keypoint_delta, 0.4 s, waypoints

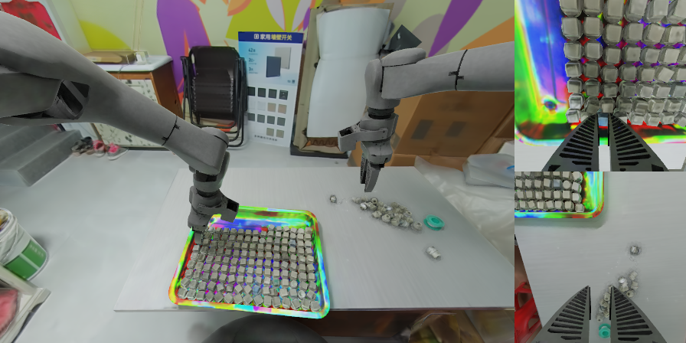R 351 451 496, 18 98 -1, 9 0 100, 33. L -194 613 405, -26 97 3, -7 1 -100, 16. Base. Camera 654, 0 63 78, 100 0 0

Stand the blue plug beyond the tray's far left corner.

R500500500500500496500500505 L500442512501500504500500494 B500500500
